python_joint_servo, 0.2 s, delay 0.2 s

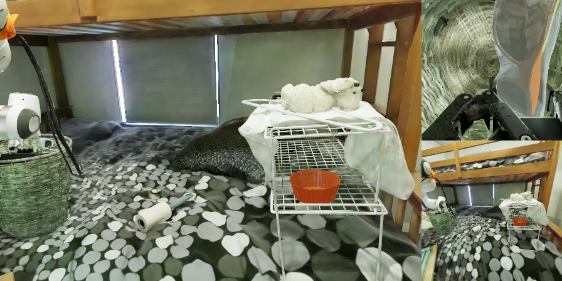R joints 59 34 13 -113 2 142 -18, 157 572 101, -18 -2 -98, -98 7 18, 50. Camera 208 -476 541, 52 80 -30, 83 -55 -5
arm.servo_j([1.026, 0.586, 0.230, -1.972, 0.034, 2.473, -0.315])
arm.gripper.move(0.050)

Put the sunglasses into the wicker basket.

arm.servo_j([1.051, 0.627, 0.211, -1.969, 0.011, 2.510, -0.277])
arm.gripper.move(0.010)
